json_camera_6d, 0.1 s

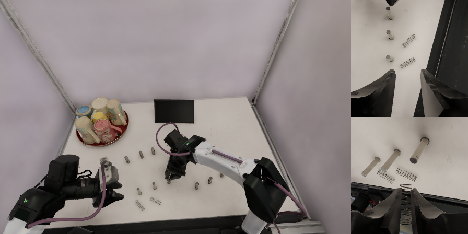R -28 250 784, -34 53 78, 91 40 13, 14. L -189 253 634, 81 15 57, 33 70 -64, 36. Camera 859, -3 -66 -75
{"right": {"position": [-0.028, 0.250, 0.784], "rotation": [0.240, -0.748, 0.618, 0.908, 0.398, 0.130], "gripper": 0.014}, "left": {"position": [-0.189, 0.253, 0.634], "rotation": [0.494, -0.703, -0.512, 0.328, 0.696, -0.639], "gripper": 0.036}}

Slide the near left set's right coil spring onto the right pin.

{"right": {"position": [-0.027, 0.243, 0.780], "rotation": [0.417, -0.567, 0.710, 0.845, 0.529, -0.075], "gripper": 0.000}, "left": {"position": [-0.189, 0.253, 0.634], "rotation": [0.494, -0.702, -0.512, 0.328, 0.696, -0.639], "gripper": 0.036}}
